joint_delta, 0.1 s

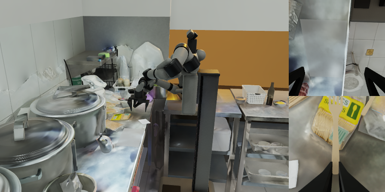R joints 17 22 -23 -146 -12 86 -18, 385 -72 80, 47 26 -84, 51 -86 1, 9. L joints -54 74 -74 -141 -7 58 -58, 307 196 168, 1 2 -100, -100 -4 -1, 89. Camera 19 1730 833, 15 -93 -34, -99 -16 0

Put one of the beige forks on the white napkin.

R497585486468616467557497 L500500500500500500500499
